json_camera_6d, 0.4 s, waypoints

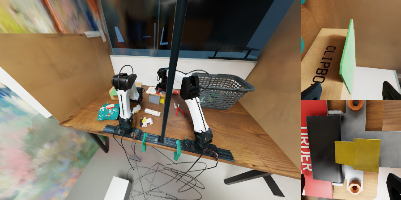R 113 -76 845, -5 59 81, 93 33 -18, 96. L -251 -54 839, -86 -22 47, -10 -81 -57, 70. Camera 621, 0 -78 -63
{"right": {"position": [0.113, -0.076, 0.845], "rotation": [0.369, -0.741, 0.560, 0.928, 0.329, -0.177], "gripper": 0.096}, "left": {"position": [-0.251, -0.054, 0.839], "rotation": [-0.506, 0.538, -0.675, -0.104, -0.814, -0.571], "gripper": 0.070}}

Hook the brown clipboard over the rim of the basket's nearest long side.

{"right": {"position": [0.113, -0.071, 0.852], "rotation": [0.367, -0.739, 0.565, 0.929, 0.324, -0.180], "gripper": 0.096}, "left": {"position": [-0.251, -0.054, 0.839], "rotation": [-0.504, 0.538, -0.676, -0.103, -0.814, -0.572], "gripper": 0.070}}
